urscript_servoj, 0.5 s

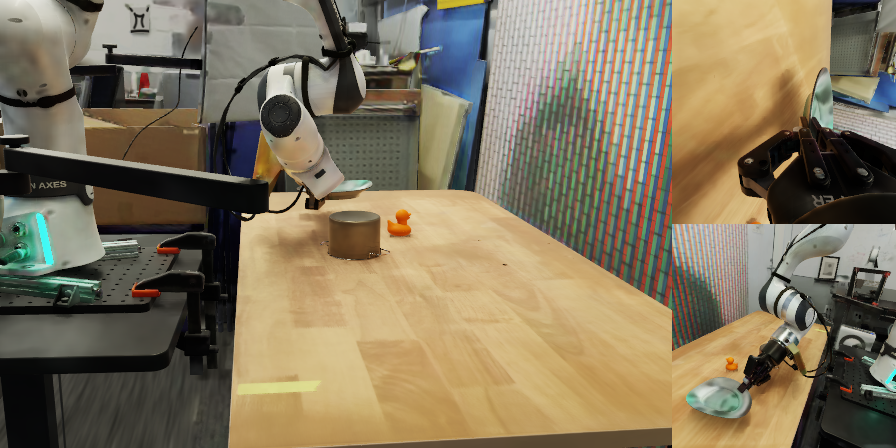R joints 1 29 29 -135 124 145 -81, 423 370 62, 23 81 -54, 15 52 84, 5. Camera 384 -1047 339, 4 97 -23, 100 -4 1
servoj([0.0090, 0.5085, 0.5043, -2.3630, 2.1620, 2.5227, -1.4106])
rq_move(239)

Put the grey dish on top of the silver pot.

servoj([-0.1834, 0.2080, 0.4559, -2.5943, 1.8490, 2.3595, -1.1909])
rq_move(255)
